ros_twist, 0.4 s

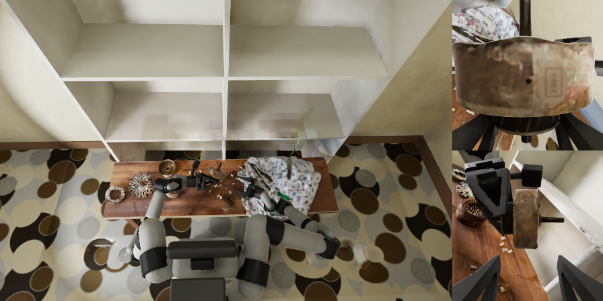R 378 -129 199, 49 87 -3, 75 -40 53, 53. L 400 -21 171, 8 -98 -19, -63 -19 76, 50. Camera -121 -45 1342, 51 -3 -86, -4 -100 1

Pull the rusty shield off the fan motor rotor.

right_twist: {linear: {x: 0.031, y: 0.049, z: -0.007}, angular: {x: 0.03, y: 0.02, z: -0.06}}
right_gripper: {position: 0.054}
left_twist: {linear: {x: 0.000, y: 0.000, z: 0.000}, angular: {x: 0.00, y: 0.00, z: 0.00}}
left_gripper: {position: 0.010}
